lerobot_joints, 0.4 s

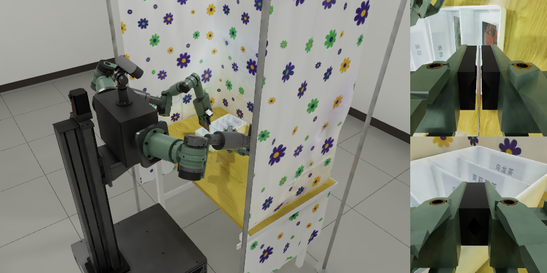R joints -24 88 -2 -59 -40 21 120, 647 130 90, 59 77 -27, 80 -60 1, 0. L joints 22 96 -47 -92 -39 127 5, 486 136 192, 29 7 -96, -95 -12 -29, 4. Camera -550 -1271 1293, 48 67 -56, 81 -59 0
{"right_j1.pos": -23.9, "right_j2.pos": 88.2, "right_j3.pos": -2.3, "right_j4.pos": -58.6, "right_j5.pos": -39.6, "right_j6.pos": 21.4, "right_j7.pos": 119.8, "right_grip.pos": 0, "left_j1.pos": 22.3, "left_j2.pos": 96.2, "left_j3.pos": -46.6, "left_j4.pos": -92.3, "left_j5.pos": -38.8, "left_j6.pos": 127.0, "left_j7.pos": 4.9, "left_grip.pos": 5}

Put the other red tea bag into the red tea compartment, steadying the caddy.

{"right_j1.pos": -23.2, "right_j2.pos": 88.5, "right_j3.pos": -3.3, "right_j4.pos": -58.4, "right_j5.pos": -37.0, "right_j6.pos": 21.1, "right_j7.pos": 119.2, "right_grip.pos": 0, "left_j1.pos": 23.2, "left_j2.pos": 95.7, "left_j3.pos": -45.8, "left_j4.pos": -92.2, "left_j5.pos": -38.3, "left_j6.pos": 125.5, "left_j7.pos": 5.1, "left_grip.pos": 0}
